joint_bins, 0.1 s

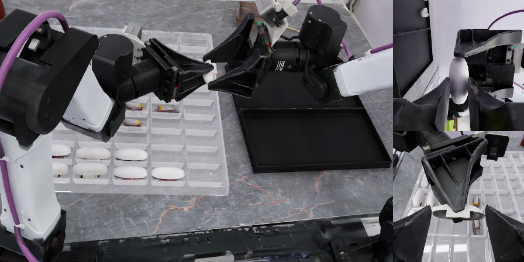R joints 25 100 47 51 -64 -1, 302 7 181, 1 100 -1, 100 -1 -2, 70. L joints -26 97 29 64 33 -87, 305 23 171, 52 -85 -4, 1 -4 100, 22. Camera -266 190 713, 61 -20 -77, -12 -98 16

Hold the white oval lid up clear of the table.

127 127 127 128 127 128 207 133 125 126 126 131 129 0
